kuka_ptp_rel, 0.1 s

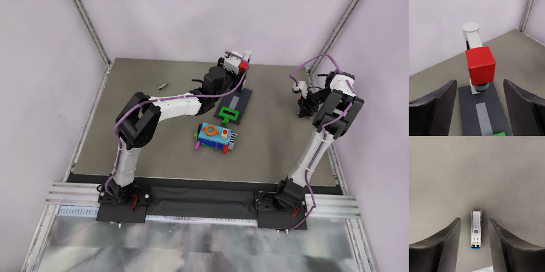R joints -26 138 117 -72 -30 -94, 435 -461 27, 18 47 -87, 92 -40 -3, 37. L joints -46 119 88 31 -14 1, 466 -120 239, 84 -54 -2, -54 -84 -2, 64. Camera -192 -1 869, 49 1 -87, 4 -100 2

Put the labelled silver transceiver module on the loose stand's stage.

R: PTP_REL {A1 -0.03, A2 0.06, A3 -0.26, A4 0.34, A5 0.00, A6 -0.03}
R: GRIP(35.6)
L: GRIP(64.2)
